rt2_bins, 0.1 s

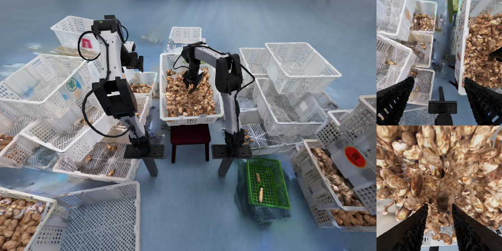R 360 -15 448, 8 9 -99, -48 -87 -12, 46. L 276 275 619, 47 -2 -88, 1 -100 2, 94. Camera -404 7 1039, 62 -1 -78, 0 -100 1

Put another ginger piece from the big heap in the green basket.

0 128 128 129 129 128 128 131 128 128 128 128 128 128 0
